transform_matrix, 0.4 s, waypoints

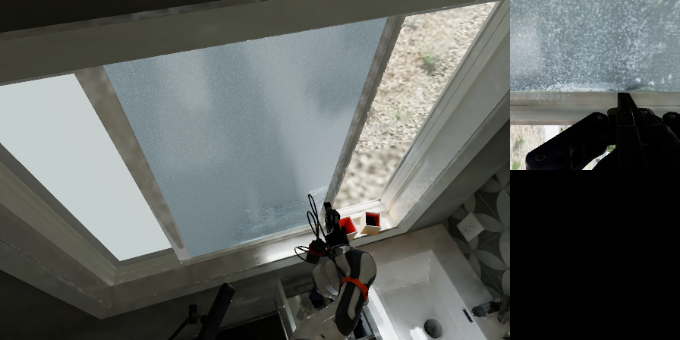R 679 -326 371, 100 0 -2, 2 0 100, 0. Camera 154 -15 1387, 57 -6 -82, -11 -99 0
matrix: 0.000 0.019 1.000 0.679 1.000 -0.001 0.000 -0.326 0.001 1.000 -0.019 0.371; gripper: 0.000

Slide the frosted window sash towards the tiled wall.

matrix: 0.008 0.030 1.000 0.691 1.000 0.001 -0.008 -0.341 -0.001 1.000 -0.030 0.369
